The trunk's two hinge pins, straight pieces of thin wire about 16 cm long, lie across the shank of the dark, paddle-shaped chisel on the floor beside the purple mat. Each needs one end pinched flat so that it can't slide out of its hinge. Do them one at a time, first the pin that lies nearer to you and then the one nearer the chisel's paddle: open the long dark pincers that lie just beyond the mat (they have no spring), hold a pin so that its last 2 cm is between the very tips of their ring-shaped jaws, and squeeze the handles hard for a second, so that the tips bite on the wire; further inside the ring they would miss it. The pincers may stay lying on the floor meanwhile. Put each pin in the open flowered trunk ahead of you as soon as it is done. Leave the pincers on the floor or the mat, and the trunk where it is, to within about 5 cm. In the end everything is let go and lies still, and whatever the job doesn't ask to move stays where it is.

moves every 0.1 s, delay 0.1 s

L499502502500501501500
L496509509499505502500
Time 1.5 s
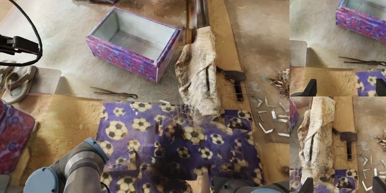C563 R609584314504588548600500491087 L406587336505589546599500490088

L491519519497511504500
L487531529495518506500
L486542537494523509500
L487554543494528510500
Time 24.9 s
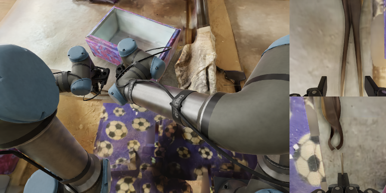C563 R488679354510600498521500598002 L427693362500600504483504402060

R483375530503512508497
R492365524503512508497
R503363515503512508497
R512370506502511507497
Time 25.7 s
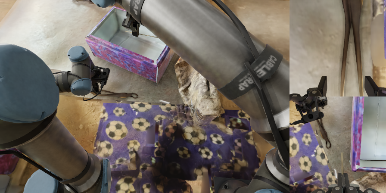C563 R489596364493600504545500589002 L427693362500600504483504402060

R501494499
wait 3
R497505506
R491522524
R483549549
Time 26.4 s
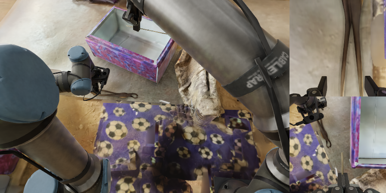C563 R489593364493600504547500588002 L427693362500600504483504402060

R478578572500501501497
R479602587
R486621594
R494583561
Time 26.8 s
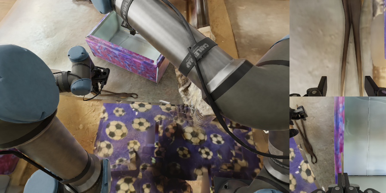C563 R482621390492600505547500588002 L427693362500600504483504402060

R500590557500501501497
R506604560
R507593552
R512587542500501500497
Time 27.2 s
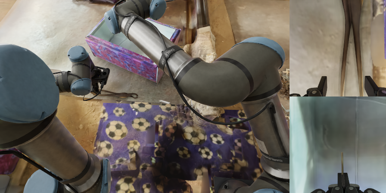C563 R483657414491599505548500588002 L427693362500600504483504402060

R515586537
R520601541
R515564524
R507530509
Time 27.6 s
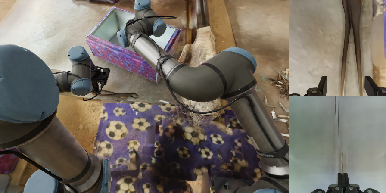C563 R488687427491599505549500587002 L427693362500600504483504402060

R502509502
R500503500
R500502500
R500502500
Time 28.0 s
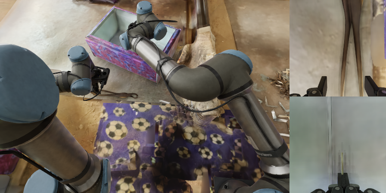C563 R489692429491599505549500587002 L427693362500600504483504402060

R500503499
R500502499
hold
hold
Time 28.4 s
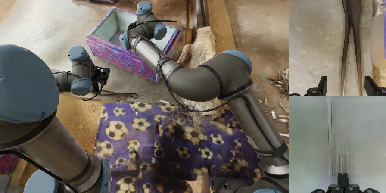C563 R490692429491599505549500587002 L427693362500600504483504402060

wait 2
R500500500500500501518
R500499500501500501518
R500498500501500501518
R500495501501500500506
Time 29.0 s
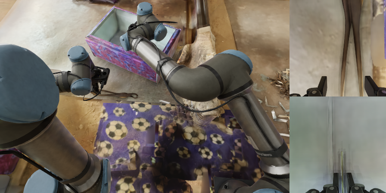C563 R490693428490599505549500587017 L427693362500600504483504402060

R500496501
R500498501
hold
hold
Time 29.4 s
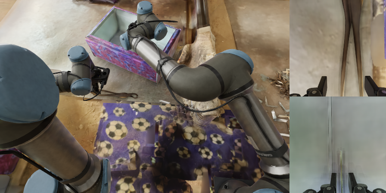C563 R490691429490599506549500587021 L427693362500600504483504402060

R504494500
R515476499500499500500
R531449497499497501500
R548421494499496501500
R563401487500495501500
R575389477500494501500
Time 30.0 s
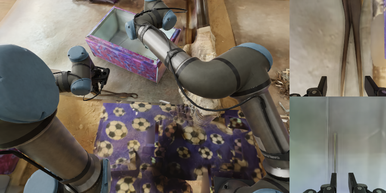C563 R502672427489599505546501589021 L427693362500600504483504402060

R583383464500493502500
R588382452500493503500
R557425466501495502500
R557429459501495501500
